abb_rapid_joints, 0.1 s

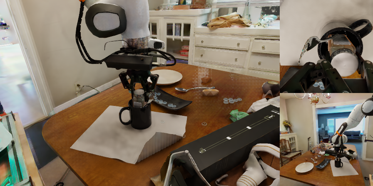R joints 1 13 -26 -132 12 145 -66, 474 -226 111, 0 1 -100, -52 85 1, 44. Camera 142 -683 420, 52 72 -46, 79 -61 -6
MoveAbsJ [0.9,12.6,-26.2,-132.2,11.8,144.7,-66.1], vmax, fine, tool0;
g_MoveTo 44.0;

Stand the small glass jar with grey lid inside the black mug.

MoveAbsJ [0.4,13.4,-25.6,-132.5,12.0,145.7,-66.3], vmax, fine, tool0;
g_MoveTo 4.0;
